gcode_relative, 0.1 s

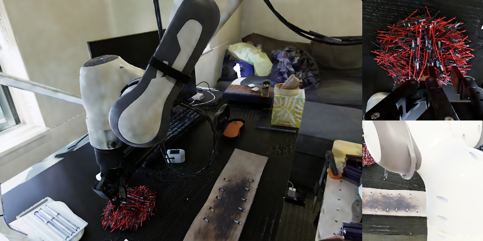R 565 298 57, 5 1 -100, -18 98 0, 26. Camera 158 611 497, 50 -75 -44, -84 -54 -5

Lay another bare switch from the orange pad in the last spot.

G91 G1 X0.0 Y0.0 Z0.0 A0.0 B0.0 C0.0 S25.6
